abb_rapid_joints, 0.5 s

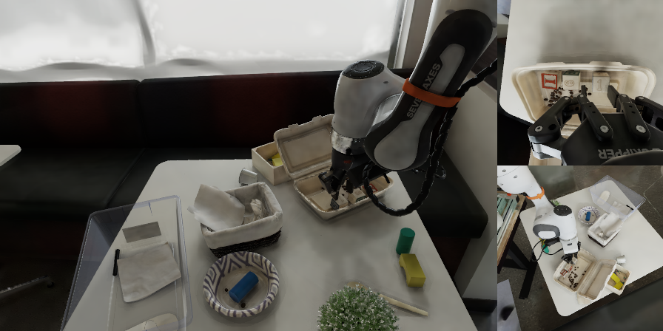R joints -10 30 -6 -131 -28 169 37, 531 -151 55, 11 -17 -98, 45 89 -11, 42. Camera 275 467 581, 56 -61 -56, -77 -64 -8
MoveAbsJ [-10.2,30.4,-6.4,-130.8,-27.8,169.2,37.1], vmax, fine, tool0;
g_MoveTo 41.5;

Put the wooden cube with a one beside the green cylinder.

MoveAbsJ [-22.3,28.0,4.2,-134.4,-23.0,171.7,28.2], vmax, fine, tool0;
g_MoveTo 41.6;
